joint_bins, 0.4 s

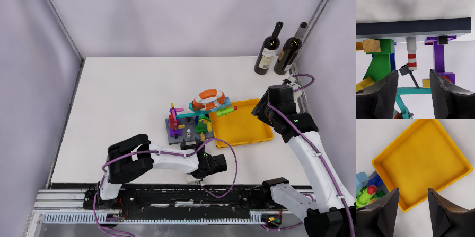R joints 11 57 58 -46 15 40, 273 -269 225, 72 -12 -68, -43 -85 -31, 41. L joints -77 114 71 -44 -45 96, 220 -12 79, 69 13 -71, -14 99 4, 40. Camera -170 12 970, 49 3 -87, 1 -100 -3

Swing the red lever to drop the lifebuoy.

128 128 128 128 128 128 126 129 129 129 127 128 128 123
